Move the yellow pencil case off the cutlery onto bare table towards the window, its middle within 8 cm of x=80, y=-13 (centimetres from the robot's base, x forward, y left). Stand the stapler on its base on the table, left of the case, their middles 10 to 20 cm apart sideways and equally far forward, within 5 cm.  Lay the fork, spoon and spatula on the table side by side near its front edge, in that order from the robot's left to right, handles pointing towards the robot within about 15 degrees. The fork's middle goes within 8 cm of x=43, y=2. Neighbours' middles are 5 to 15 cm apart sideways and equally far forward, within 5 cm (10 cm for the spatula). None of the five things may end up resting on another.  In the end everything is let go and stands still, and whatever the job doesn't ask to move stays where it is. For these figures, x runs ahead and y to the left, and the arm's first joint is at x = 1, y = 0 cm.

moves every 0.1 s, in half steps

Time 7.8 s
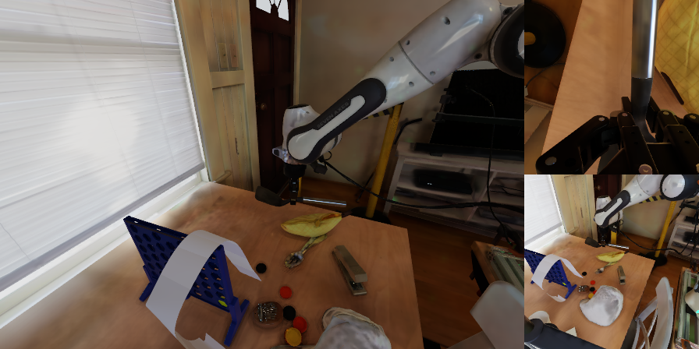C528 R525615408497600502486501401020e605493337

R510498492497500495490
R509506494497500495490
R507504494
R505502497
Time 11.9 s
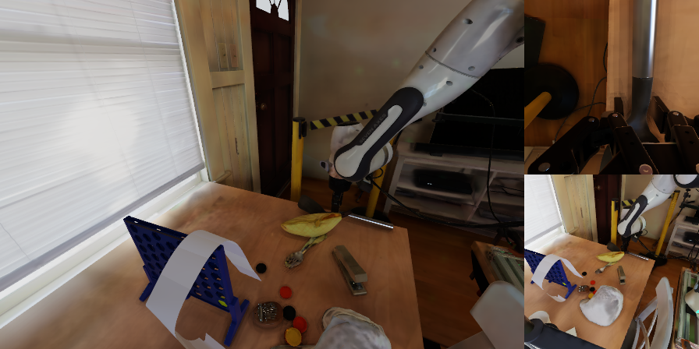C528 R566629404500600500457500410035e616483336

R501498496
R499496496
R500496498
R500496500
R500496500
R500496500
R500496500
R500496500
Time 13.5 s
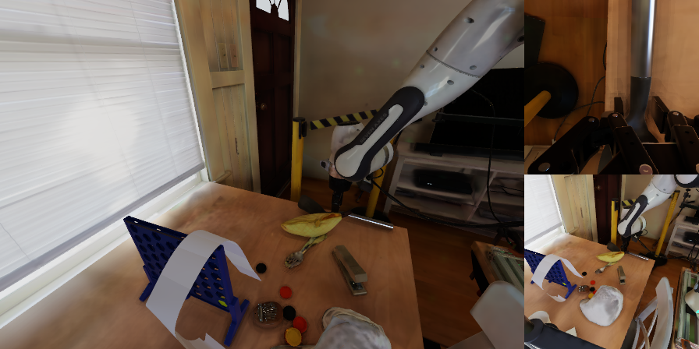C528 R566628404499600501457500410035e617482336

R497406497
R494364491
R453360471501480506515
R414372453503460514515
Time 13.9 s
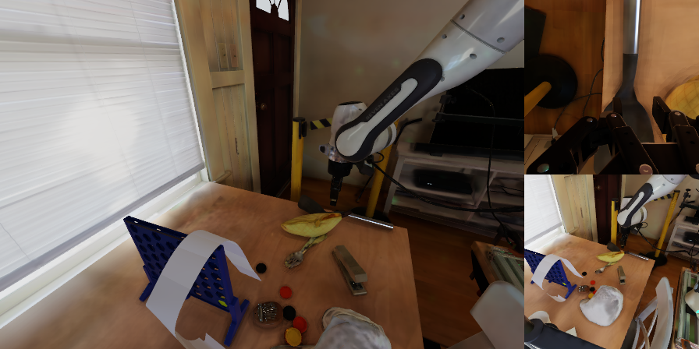C528 R561612404496600501461499408042e621476330

R375414433504444520529
R352454421503436524519
R344482423502434526532
R339494435504432528526
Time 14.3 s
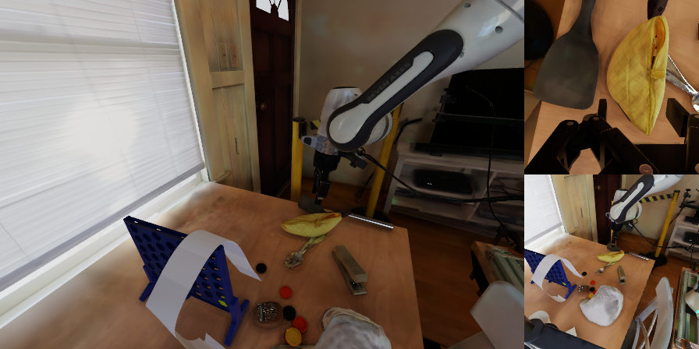C528 R540601391483599499493498400069e623472325

R364500460505446523523
R387504479504458520515
R427512502503476512506
R454514514501488506500
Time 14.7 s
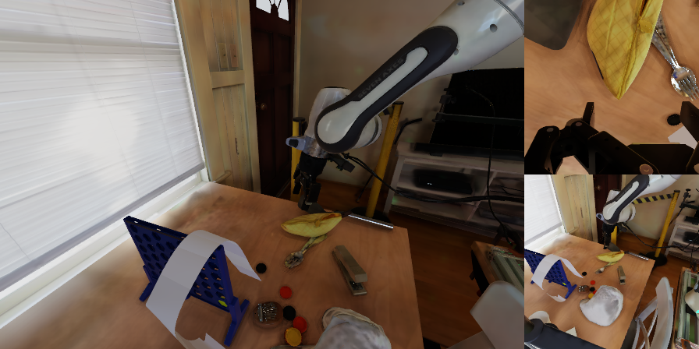C528 R526600384475597496514500401088e620473326

R472516520501494504500
R478514521
R479514517
R479514515
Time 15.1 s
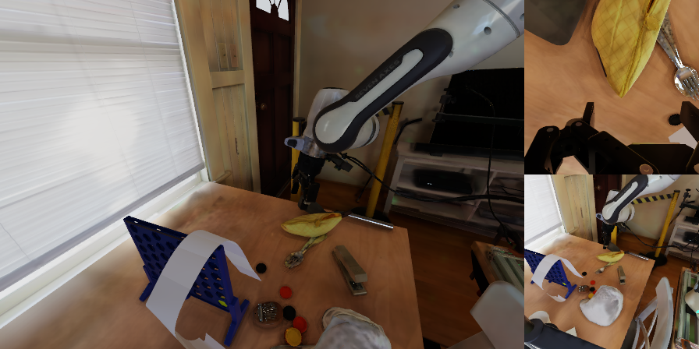C528 R525600385475597496516501401088e620474327

R482512512
R486510509
R491506506
hold
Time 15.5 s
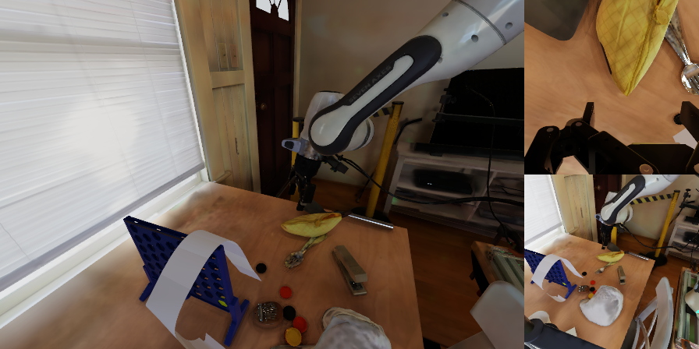C528 R523602387474596496516500401088e618476329

hold
R503496497
R503496497
R505496497
R505496497
R505496497
R505496497
R505496497
R505496497
R505510497
R505524495
R505556495
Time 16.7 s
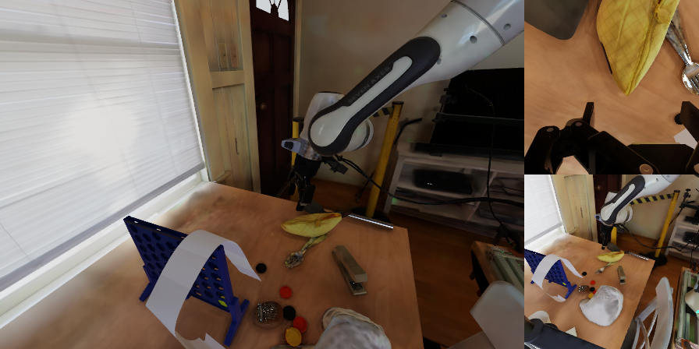C528 R523603387474596496516501401088e618477329

R503586495
R499604496
R496612499
R494608501
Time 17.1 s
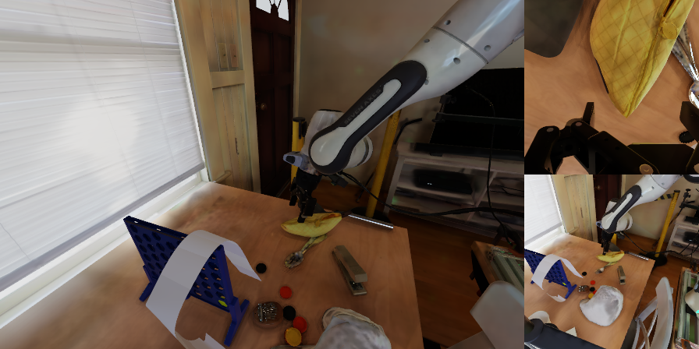C528 R524615385474597496516501401088e614481332

R493600504
R489582504
R487566507
R483548508
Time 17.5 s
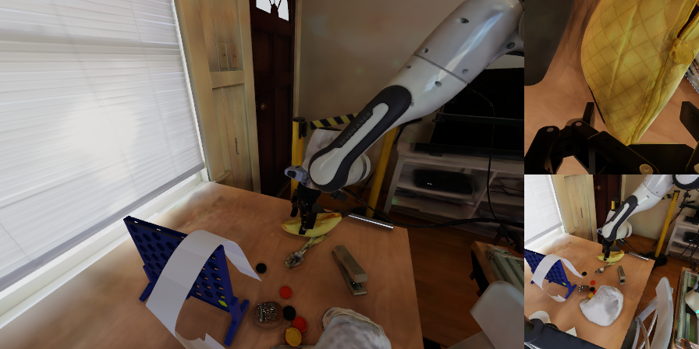C528 R525626385475597496516501401088e611486336

R484536510
R484524510
R485518507
R487516507
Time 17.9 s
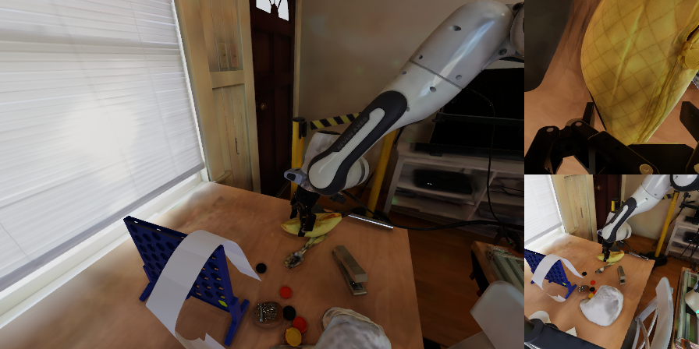C528 R525628385474597496516501401088e610488337

R487514507
R487514507
R487514507
R489514504
R493512504
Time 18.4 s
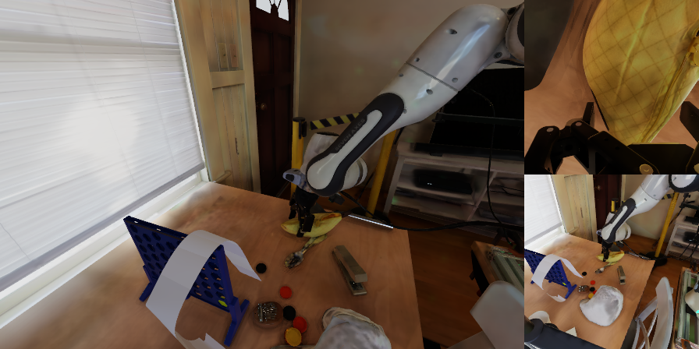C528 R523629386474596496516500401088e610489338

R497508503
hold
hold
R502496500
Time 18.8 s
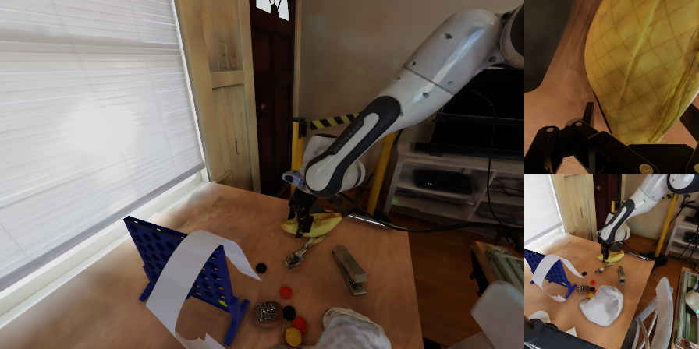C528 R523630386474596496516500401088e609490339

R502496498
R502496498
R502496498
R504496499
R504496499
R504496499
R504496499
R504496499500500500460
R504496499500500500460
R504498499500500500460
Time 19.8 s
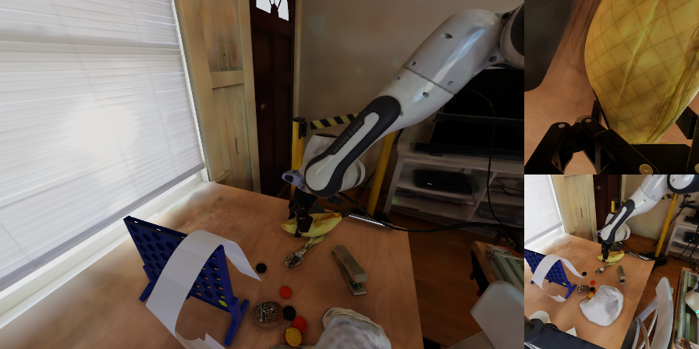C528 R523630386474596496516501401071e609490339

R503498497500500500460
R503500495500500498460
R503502495500500498460
R503502495500500498460
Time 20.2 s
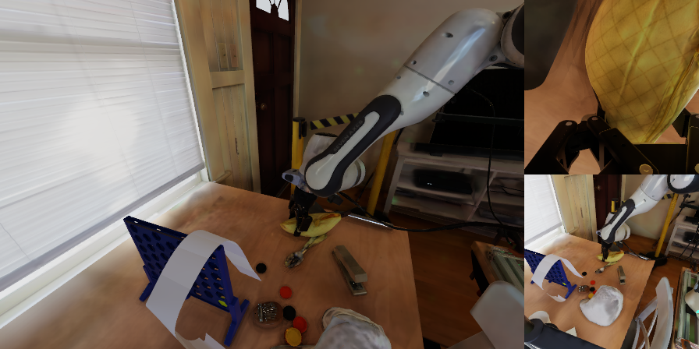C528 R522629387473596496516501401066e609490338

R503502495500500498460
R503502495
R503502495
R503502495
R503502495
R503488495
R503474497
R502442498
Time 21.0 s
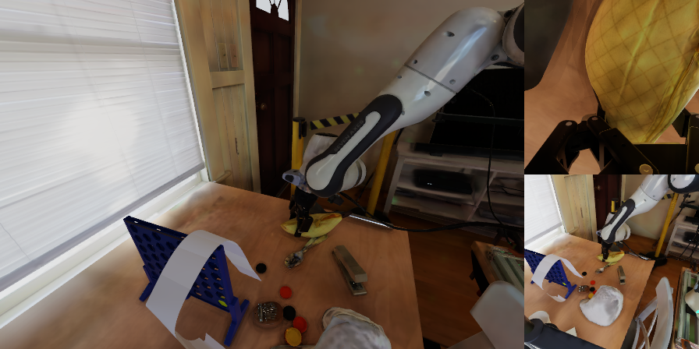C528 R523629386474596496516500401066e610489338

R500410502
R499400504
R499404506
R501432506
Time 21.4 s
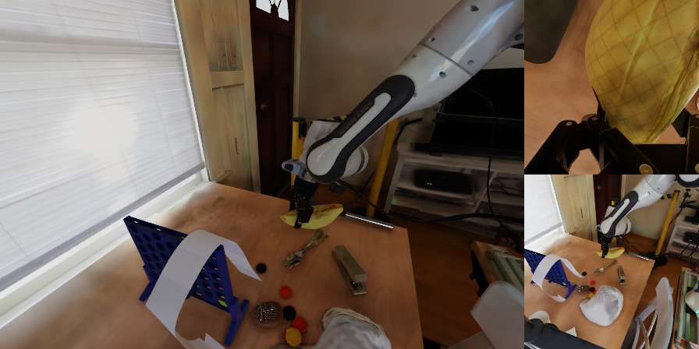C528 R523618385474596496517500401066e613484335

R503460505
R501480506
R502488508
R498488509
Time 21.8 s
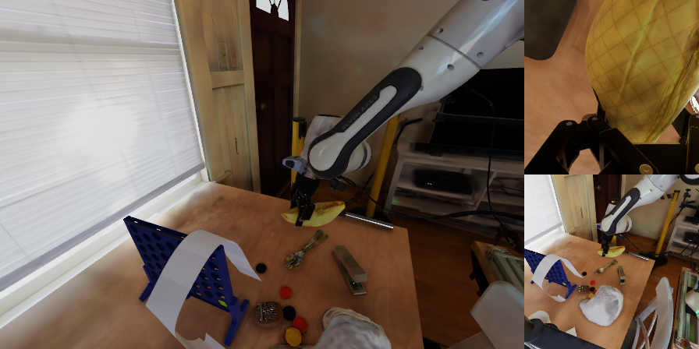C528 R523616385474597495517500401066e614482333

R496486511
R496486511
R496488511
R496492509
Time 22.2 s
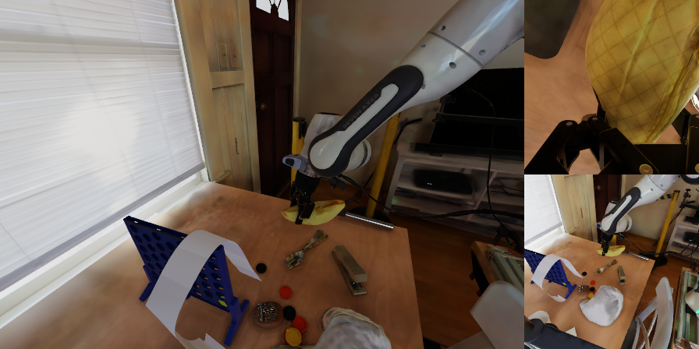C528 R523615385474597496516500401066e614481333

R497496505
R497500503
R496502501
R496504501
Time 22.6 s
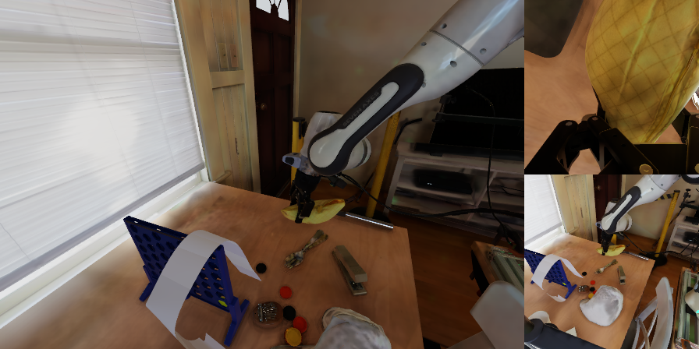C528 R523614386474597496516500401066e614481333

R496504501
R496504501
R496504501
R496504501
R498504500
R498504500
R498504500
R480504512500504500490
R462502523500506500490
R420502548500514500490
R386504570500520502490
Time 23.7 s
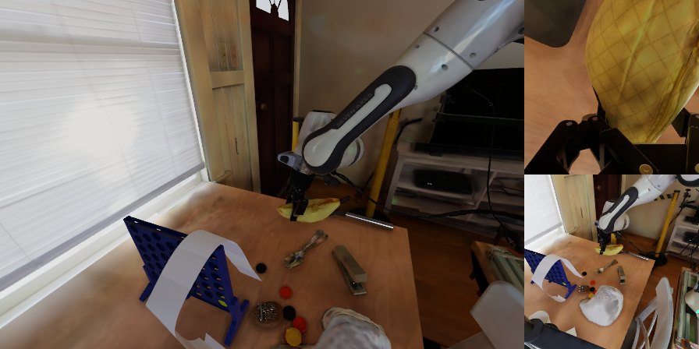C528 R518613389474597497512500401066e611485334

R357506588500526502490
R339510598500528502490
R340520600500530500490
R342526602500530500490
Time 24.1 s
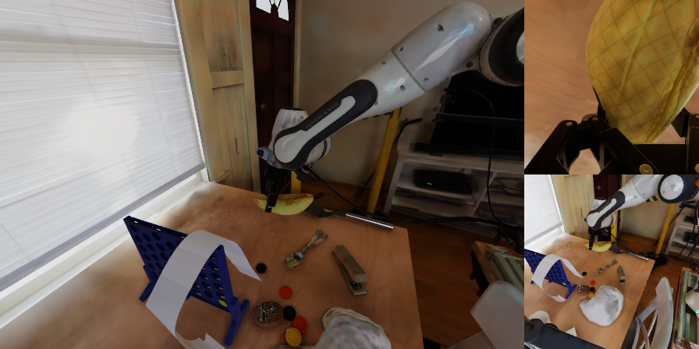C528 R498613401475597501497500400066e601499337

R371552585500524502490
R395570572503516503490
R427574553503508503490
R456576534
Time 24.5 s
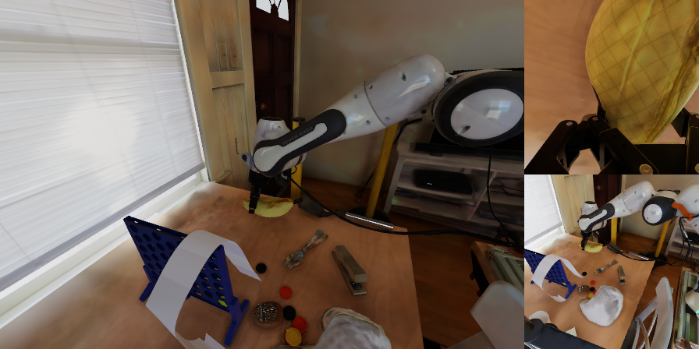C528 R485622409475597503489500401066e592518340

R474562522
R483546516
R486526511
R490514508
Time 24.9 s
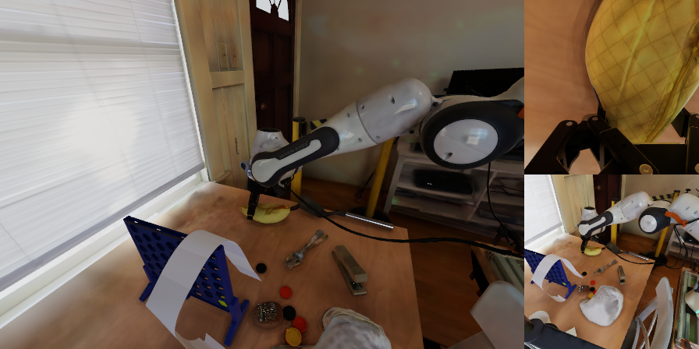C528 R483629410475597503489500401065e591527341

R491508508
R495508505
R497508505
R497508505
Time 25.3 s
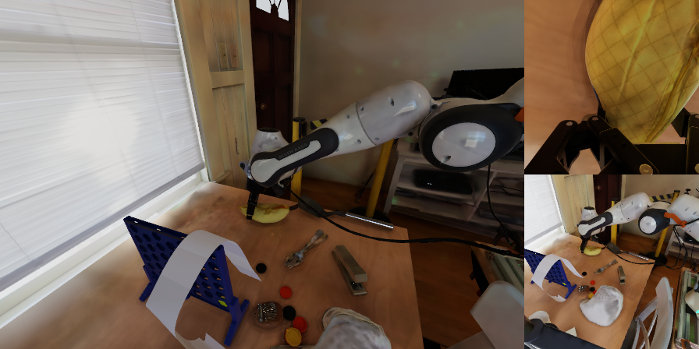C528 R483629411474597503489500401065e591529341

R499508504
R499508504
R498508502
R498506502
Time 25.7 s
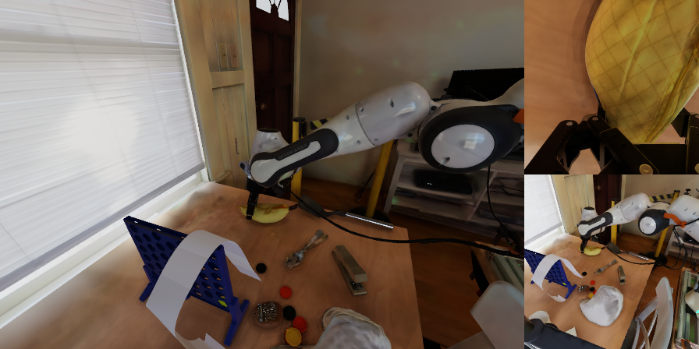C528 R483629411474597503489500401065e591529341

R500506502
hold
hold
hold
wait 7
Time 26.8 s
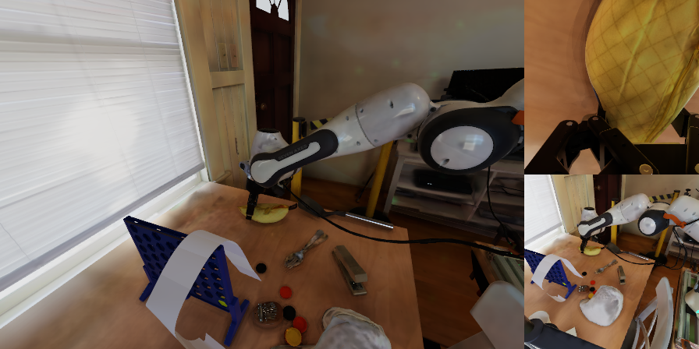C528 R482629411474597503489501401065e590530342

R502502500500500500523
R502502500500500500523
R502502500500500500523
R500500498500500500515
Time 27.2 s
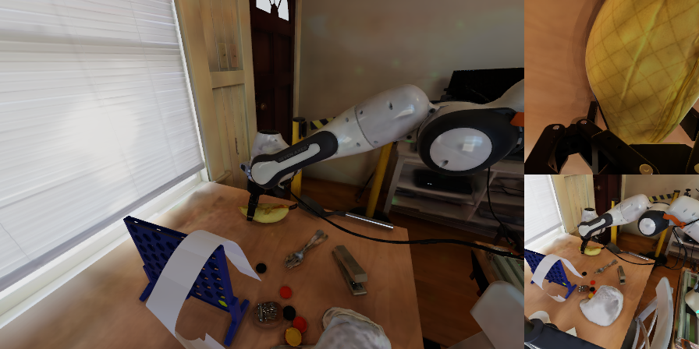C528 R483631411475597504488501401085e590530342

R495492497500500502507
R491488498
R491488498
R495488497
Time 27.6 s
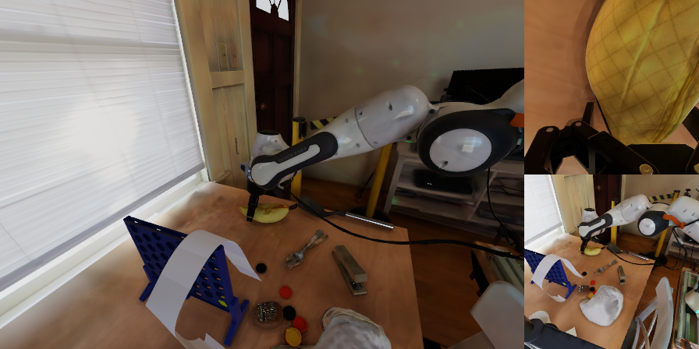C528 R483631411474597504489501401088e590531341

R497490497
R499492496
R499494496
R501498496
